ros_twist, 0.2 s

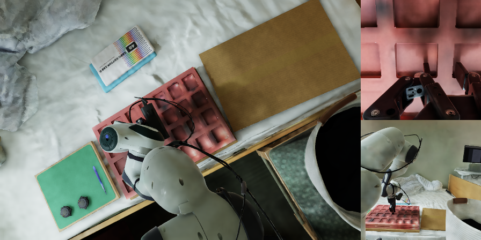R 314 -494 68, -12 -8 -99, -50 87 0, 40. Camera -6 -457 1137, 20 -8 -98, -98 -2 -20

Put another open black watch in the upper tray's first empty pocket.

twist: {linear: {x: 0.051, y: 0.042, z: 0.063}, angular: {x: 0.04, y: -0.04, z: 0.05}}
gripper: {position: 0.040}
